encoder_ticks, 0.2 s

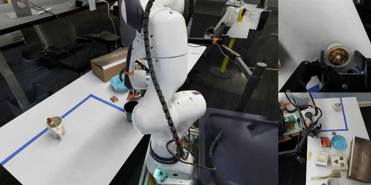R joints -54 15 -10 -155 13 171 -121, 370 146 43, 1 -2 -100, -73 -69 0, 63. Camera -412 -4 797, 75 20 -63, 26 -97 0
1429,2218,1930,285,2194,3989,674,63

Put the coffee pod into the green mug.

1400,2224,1956,297,2216,3980,642,22
